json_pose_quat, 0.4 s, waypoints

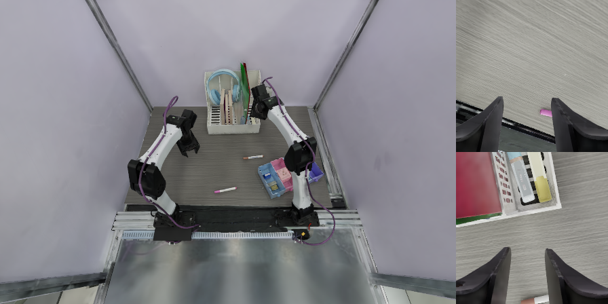R 509 -127 203, 65 -2 -76, -19 -97 -14, 32. L 299 221 170, 18 12 -98, 49 -87 -1, 42. Camera -167 10 966, 50 2 -86, 0 -100 -3
{"right": {"position": [0.509, -0.127, 0.203], "rotation": [0.032, -0.930, 0.112, -0.348], "gripper": 0.032}, "left": {"position": [0.299, 0.221, 0.170], "rotation": [0.033, -0.961, -0.253, -0.105], "gripper": 0.042}}

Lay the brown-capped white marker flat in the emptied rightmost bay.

{"right": {"position": [0.437, -0.143, 0.155], "rotation": [-0.074, -0.889, 0.355, -0.280], "gripper": 0.031}, "left": {"rotation": [0.033, -0.961, -0.253, -0.106], "gripper": 0.041}}
